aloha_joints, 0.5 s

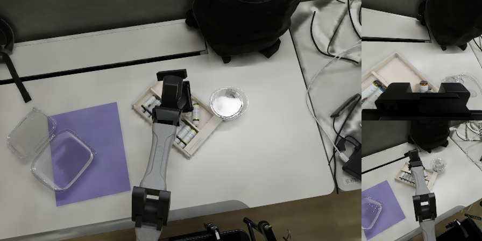R joints -19 164 150 -35 11 -16, 604 -250 53, 55 -39 -74, -22 -92 32, 20. Camera 251 -164 1089, 27 -5 -96, -18 -98 0
[-0.324, 2.857, 2.620, -0.609, 0.195, -0.279, 0.28]

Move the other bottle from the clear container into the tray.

[-0.318, 2.906, 2.695, -0.629, 0.212, -0.268, 0.18]
